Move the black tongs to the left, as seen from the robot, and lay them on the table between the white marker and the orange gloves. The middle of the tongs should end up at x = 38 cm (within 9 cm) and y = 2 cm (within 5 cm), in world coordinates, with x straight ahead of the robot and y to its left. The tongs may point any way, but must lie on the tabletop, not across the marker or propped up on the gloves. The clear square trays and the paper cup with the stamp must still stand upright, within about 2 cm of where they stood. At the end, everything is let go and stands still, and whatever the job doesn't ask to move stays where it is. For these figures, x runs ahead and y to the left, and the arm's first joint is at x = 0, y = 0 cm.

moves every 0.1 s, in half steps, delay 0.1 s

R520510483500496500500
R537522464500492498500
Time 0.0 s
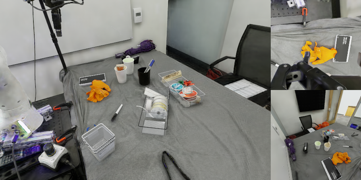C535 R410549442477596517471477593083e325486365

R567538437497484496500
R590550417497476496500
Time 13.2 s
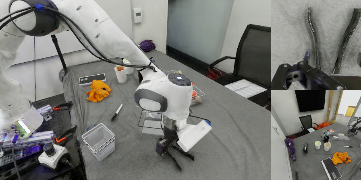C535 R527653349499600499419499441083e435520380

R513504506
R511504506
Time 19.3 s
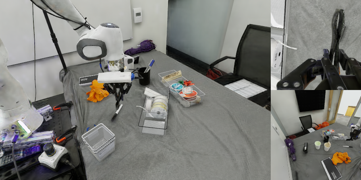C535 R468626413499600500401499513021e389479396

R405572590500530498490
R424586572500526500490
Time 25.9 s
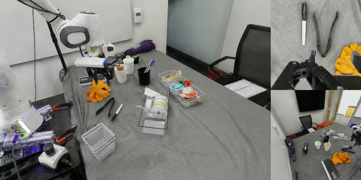C535 R451616429500600500404500529065e372474389

R504500501
hold
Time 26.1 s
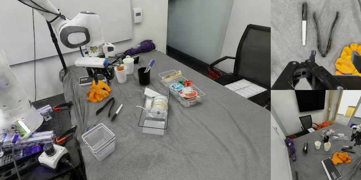C535 R452616429500600500404500529065e372474389

hold
hold
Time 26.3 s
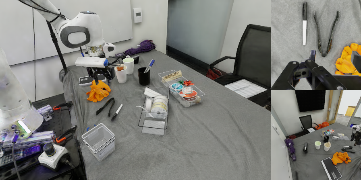C535 R452616429500600500404500529065e372474389

hold
hold
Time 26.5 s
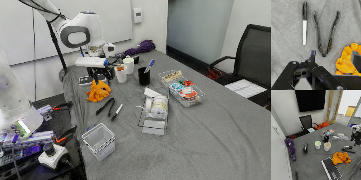C535 R452616429500600500404500529065e372474389

hold
hold
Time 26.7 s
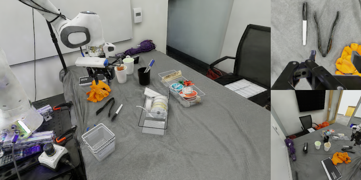C535 R452616429500600500404500529065e372474389

hold
hold
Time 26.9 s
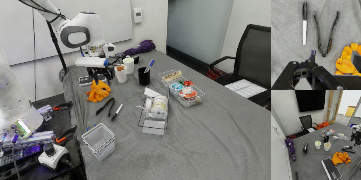C535 R452616429500600500404500529065e372474389

hold
hold
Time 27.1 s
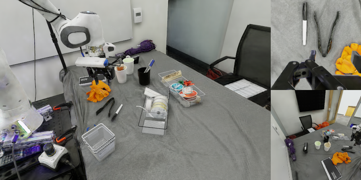C535 R452616429500600500404500529065e372474389

hold
hold
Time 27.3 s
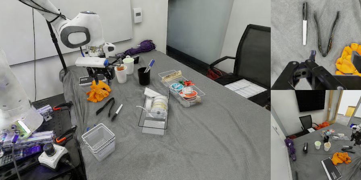C535 R452616429500600500404500529065e372474389

done
